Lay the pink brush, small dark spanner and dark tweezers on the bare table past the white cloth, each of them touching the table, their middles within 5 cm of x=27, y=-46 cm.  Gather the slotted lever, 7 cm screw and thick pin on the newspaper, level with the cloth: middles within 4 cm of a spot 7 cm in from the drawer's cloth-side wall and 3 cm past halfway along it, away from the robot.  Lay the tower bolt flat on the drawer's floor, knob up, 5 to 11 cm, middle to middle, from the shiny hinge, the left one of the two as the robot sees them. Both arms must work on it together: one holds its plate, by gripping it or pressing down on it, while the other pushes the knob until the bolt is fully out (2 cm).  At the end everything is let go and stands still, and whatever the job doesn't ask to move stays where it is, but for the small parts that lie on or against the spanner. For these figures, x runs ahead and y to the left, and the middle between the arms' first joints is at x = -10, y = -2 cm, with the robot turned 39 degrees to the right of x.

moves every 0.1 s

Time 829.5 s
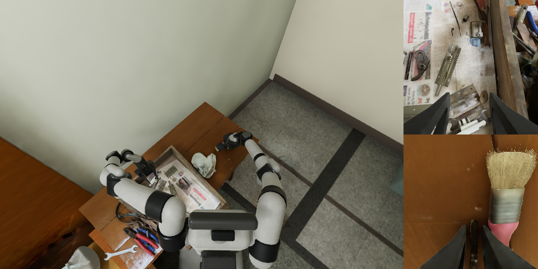C559 R542811415483598506448485584017e573721335 L437776347547571448425500433040e425692316

R499475498
R495466487499493499511
R492461479499486499511
R484461463498479499525
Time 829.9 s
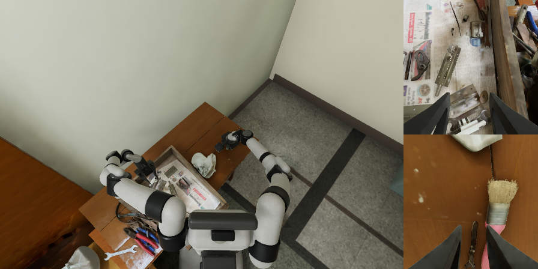C559 R537798407482598502437487577029e584716331 L437776347547571448425500433040e425692316

R479461453498475500519
R474468445497472499514
R473476443497472499505e517490491
R470486438497471498500e510497493
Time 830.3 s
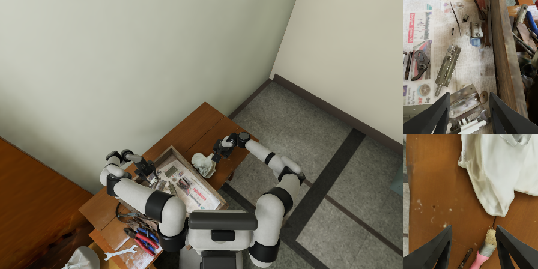C559 R527787389483598493415489552046e592710328 L437776347547571448425500433040e425692316

R468493435497471498500
R468499432496471498500
R467494436497471498500
R466492439498471498500
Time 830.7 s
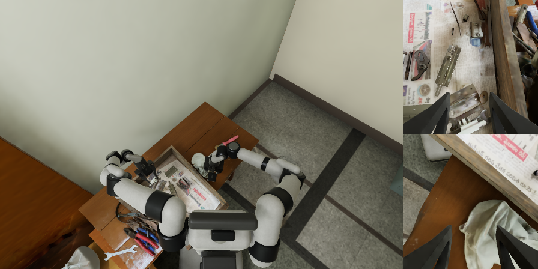C559 R513786359492598481401494512046e591711327 L437776347547571448425500433040e425692316

R461491436498470499500
R461494437498470499500
R462497437498470499500
R462505438499470499500
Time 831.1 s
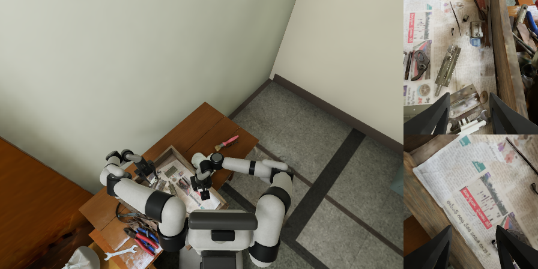C559 R499785335503597477404497472046e581714331 L437776347547571448425500433040e425692316

R462512438499469499500e450506514
R462520437498470498500e440507513
R462522442500470498500
R463518450500474499500
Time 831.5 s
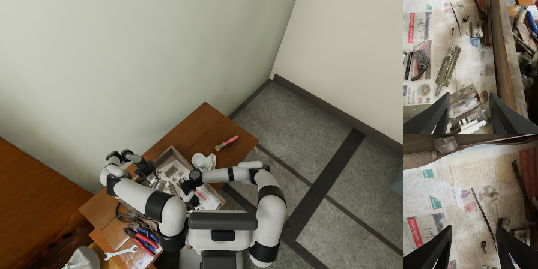C559 R487793314515597479419499441046e563718335 L437776347547571448425500433040e425692316

R468517452499477499500
R482518466499486500500e460501497
R490518479500493501500e474495499
R495509494
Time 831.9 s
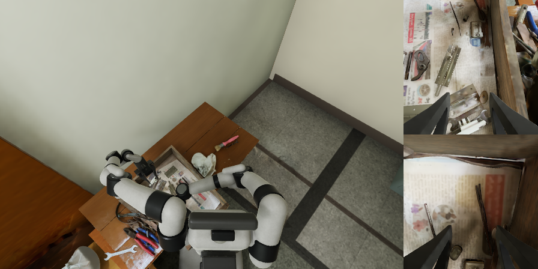C559 R479801299520596481434499425046e547722333 L437776347547571448425500433040e425692316

R498503501
R498499499
R498499499
R498499498
R498499498
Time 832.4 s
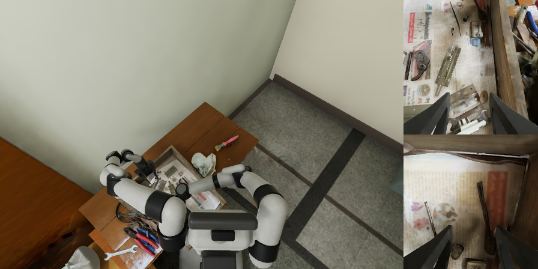C559 R478802299520596481434499425046e546721333 L437776347547571448425500433040e425692316

R499500499
hold
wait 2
R501503500
R501506500
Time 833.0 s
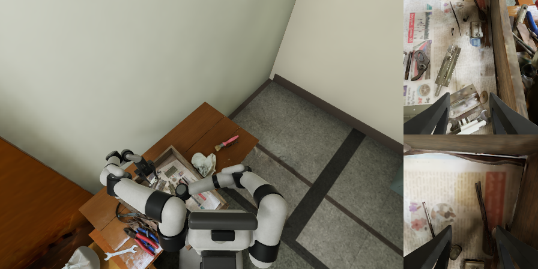C559 R478802299520596482434499425046e546721333 L437776347547571448425500433040e425692316

R500507500
R500506499e494495501
R499505497e493495501
R500504500
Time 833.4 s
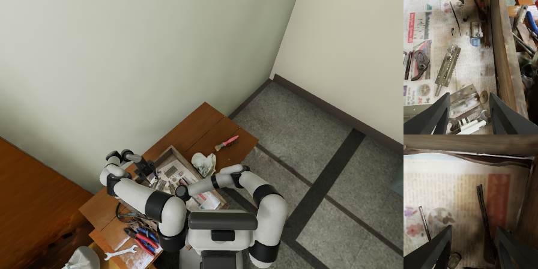C559 R479805298520596482435500424046e544721333 L437776347547571448425500433040e425692316

R499504500
R499502499
R500503499
R500504498
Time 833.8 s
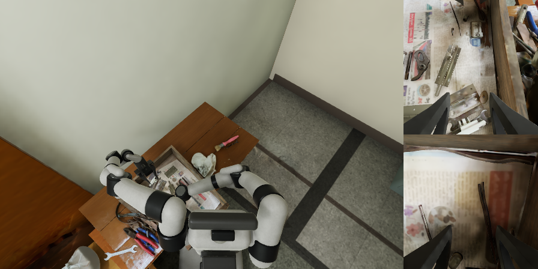C559 R479806299520596482434500425046e544721333 L437776347547571448425500433040e425692316

R501506498
R500505498
R500505497
R500505497
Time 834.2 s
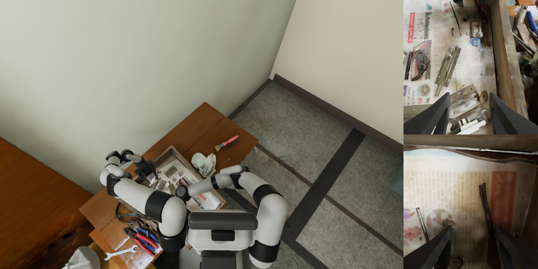C559 R479808299520596482434500425046e544722333 L437776347547571448425500433040e425692316

R501505497
R500503498
R500501498
R500501498
R500501498
R500500498
R500500498
R500500498
R500501498
hold
R500500499
R501500499
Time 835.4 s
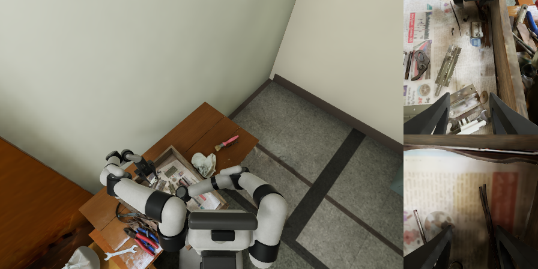C559 R479809299520596482434500425046e544722332 L437776347547571448425500433040e425692316

R501500499499500500460
R501500499499500500460
R502500500500500499466
R502500500500500499486
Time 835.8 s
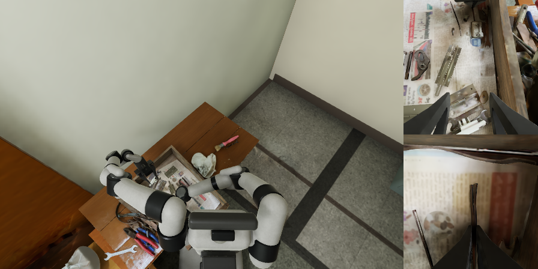C559 R479809298520596482434499425005e544722332 L437776347547571448425500433040e425692316

hold
hold
hold
R501491503
R501482505
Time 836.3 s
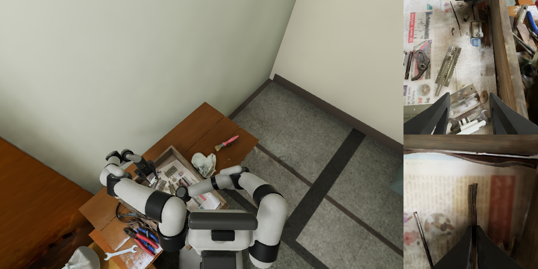C559 R479807298521596481434499425005e544722333 L437776347547571448425500433040e425692316

R499478510
R496479515
R499488511
R500495505
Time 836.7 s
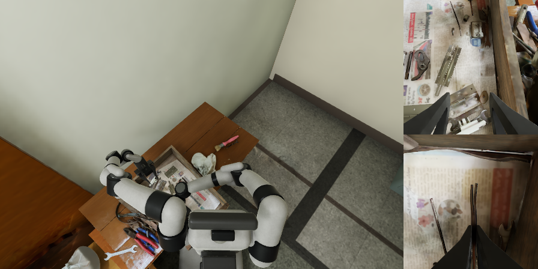C559 R479801301521596481434500425005e545718334 L437776347547571448425500433040e425692316

R501499503
R501499503
R500499502
R500499502
R500499502
R500499502
hold
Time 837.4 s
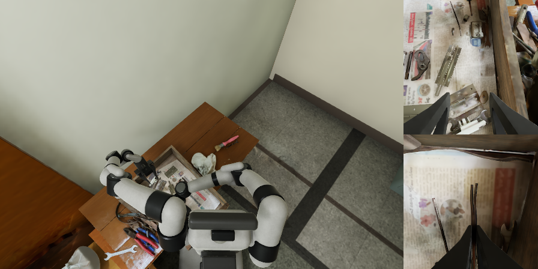C559 R479801301521596482434500425005e545717335 L437776347547571448425500433040e425692316

hold
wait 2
R506494510499505501496
R512488520499510501496
R523481538500519501496
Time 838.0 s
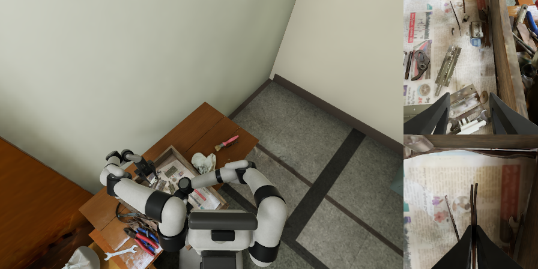C559 R481798305519596480431499428005e549716336 L437776347547571448425500433040e425692316

R530476547500525501496
R536473556499528501496
R538475558499529500496
R539481559500529501496
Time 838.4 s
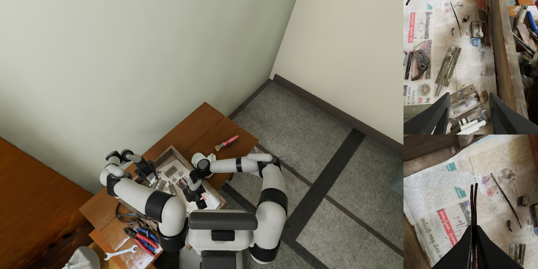C559 R495786327508596473408496460005e571703336 L437776347547571448425500433040e425692316

R538487559500529501496
R539496560500530501496e540494486
R539502562500530502496e534502486
R541508561500530502496
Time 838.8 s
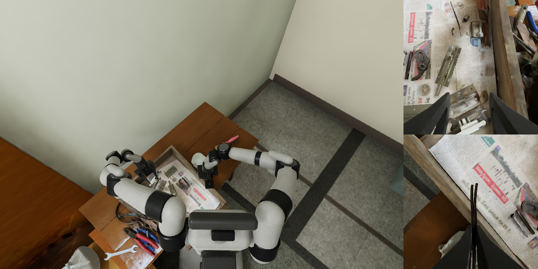C559 R510783352494596474400493498005e586699332 L437776347547571448425500433040e425692316

R541511557499529502496
R538510557499529502496
R537507561500529503496
R538509559500529502496e507515497
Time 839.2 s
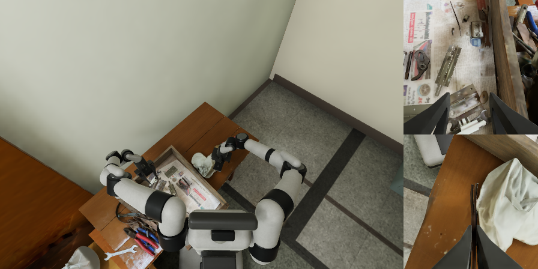C559 R525785376482596479407490536005e590701330 L437776347547571448425500433040e425692316

R538511557499529502496e503519499
R537522553499529502496
R534531550499528502496
R524539545500527502496
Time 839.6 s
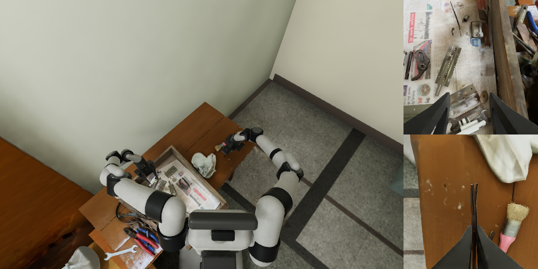C559 R541790397474596487426489566005e590707330 L437776347547571448425500433040e425692316

R519543543500526502496
R512541529500519502496
R503536516500512502496e466522510
R492529506500505502496
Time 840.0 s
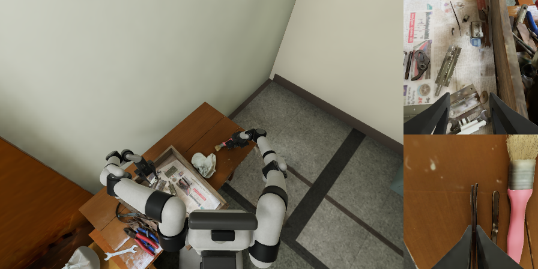C559 R551805412471596498450487585005e577716336 L437776347547571448425500433040e425692316

R488526501
R490519495
R492513492
R494506494
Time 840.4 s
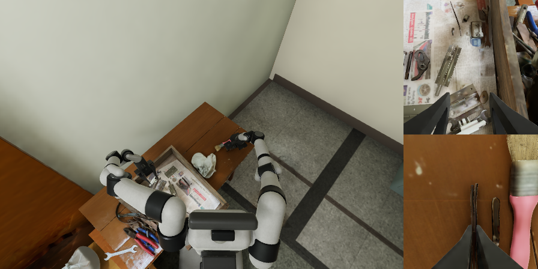C559 R549810413469595498451486586005e573721336 L437776347547571448425500433040e425692316

R496503497
R498502498
R499502500
R499502500
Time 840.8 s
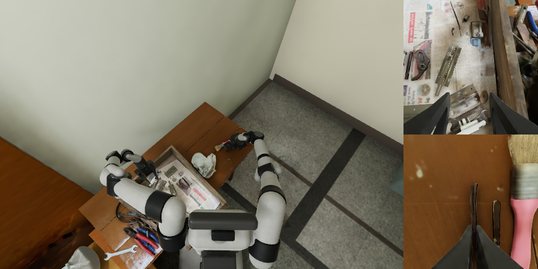C559 R549810412469595498450486586005e573721336 L437776347547571448425500433040e425692316

R498501499
R497502497
hold
R501499502
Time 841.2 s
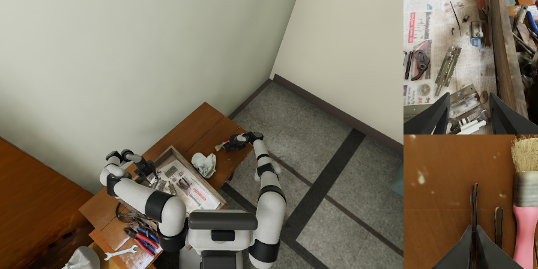C559 R548811411469595496449487585005e572722336 L437776347547571448425500433040e425692316

R501499502
hold
hold
hold
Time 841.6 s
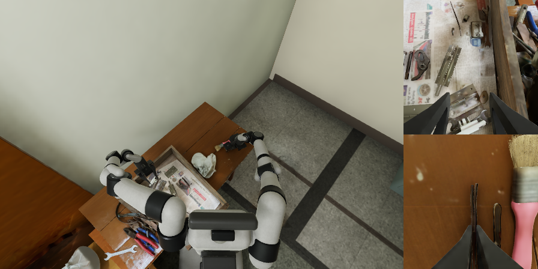C559 R548810412469595497450486586005e572722336 L437776347547571448425500433040e425692316

hold
R500500500500500500514
R500500500500500500514
R500500500500500500512
hold
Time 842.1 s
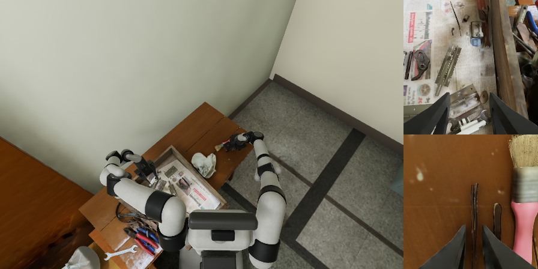C559 R548810412469595497450486586017e572721336 L437776347547571448425500433040e425692316

hold
hold
hold
R500487500
R500475499
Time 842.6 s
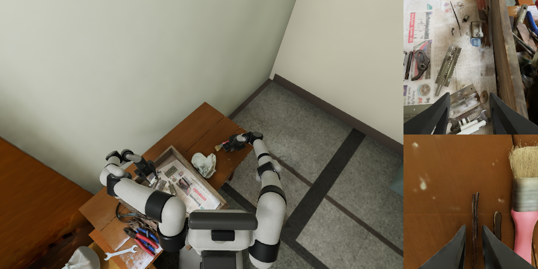C559 R547810410468595496450487585017e573720336 L437776347547571448425500433040e425692316

R505458503502500499500
R513462504502503499500
R513457495502502498500e541468486
R508462490e542475484
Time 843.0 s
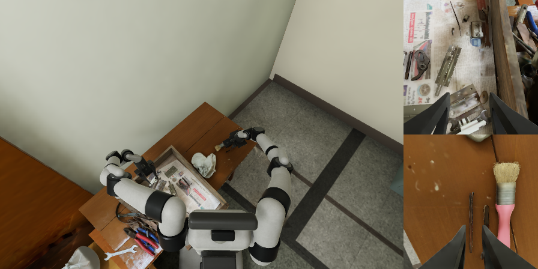C559 R545794408468595497449486585017e581704335 L437776347547571448425500433040e425692316

R509468489
R512484497
R508495498
R503500498
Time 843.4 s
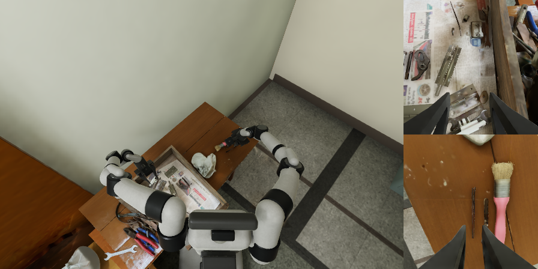C559 R548787407469595499450485585017e588699332 L437776347547571448425500433040e425692316

R501501497
R500501497
R501502498
R502501499
